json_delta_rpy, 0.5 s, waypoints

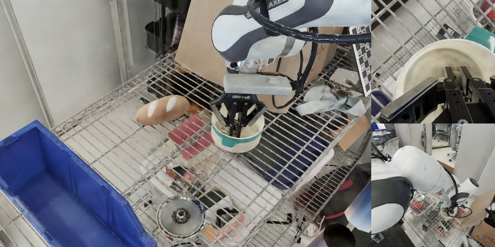R 669 -19 21, -19 29 -94, 61 78 12, 16. Camera 293 483 718, 50 -46 -73, -68 -74 0

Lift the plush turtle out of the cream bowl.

{"arm": {"position": {"x": -21.7, "y": 9.7, "z": 156.4}, "rotation": {"roll": -0.3, "pitch": -0.1, "yaw": 5.7}, "grip": 0.00}}
